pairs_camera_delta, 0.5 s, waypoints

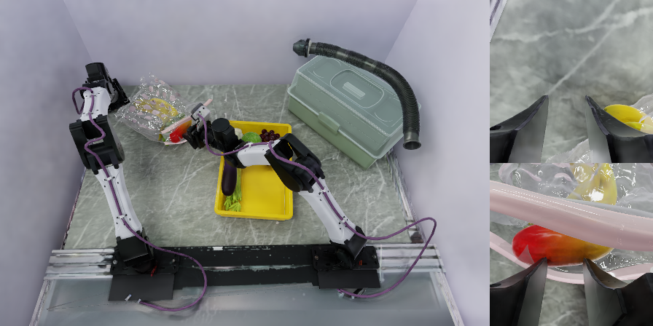R -204 -113 1072, -83 -41 38, 55 -71 44, 38. L -482 -224 1157, -18 -13 97, 87 -49 10, 39. Camera 942, 1 -51 -86

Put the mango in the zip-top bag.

R: position x=-20 y=-17 z=-9 rotation rx=+2.7 ry=-3.1 rz=+1.4 grip=-1 | L: position x=+2 y=+6 z=+1 rotation rx=-1.4 ry=+1.1 rz=-0.5 grip=+1
